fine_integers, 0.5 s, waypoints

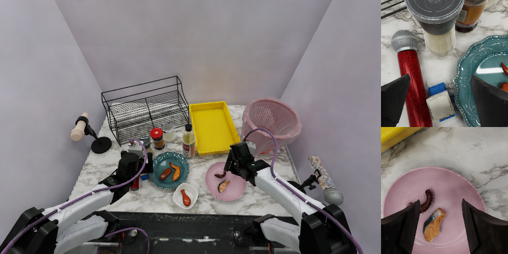R 269 -226 78, 60 -7 -80, -28 -95 -12, 61. L 296 221 86, 88 -3 -46, -4 -100 -1, 87. Camera -104 -24 846, 63 1 -78, 2 -100 0
26932,-22590,7850,-29122,4767,-9934,6144,29622,22076,8594,26768,-688,16188,8737

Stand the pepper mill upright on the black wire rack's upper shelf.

22749,-20134,6826,-30175,7773,-3704,6052,30150,21912,9833,26585,-300,16497,8737
